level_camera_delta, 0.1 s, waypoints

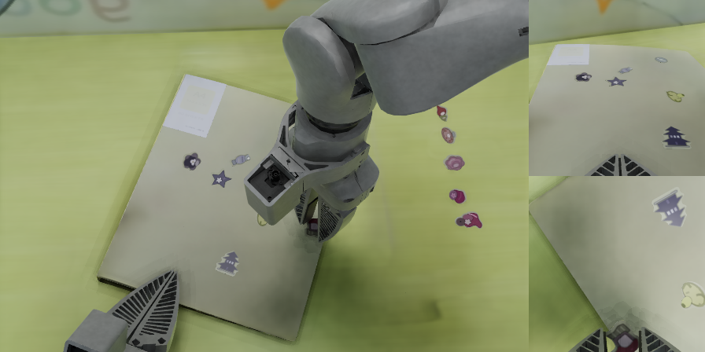R 61 764 389, 0 100 3, -67 -2 74, 23. L -111 790 322, 32 42 85, 94 0 -35, 0. Camera 817, 0 86 51, 100 0 0

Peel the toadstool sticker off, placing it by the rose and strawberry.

R523503496502506501496 L500501500499499500500
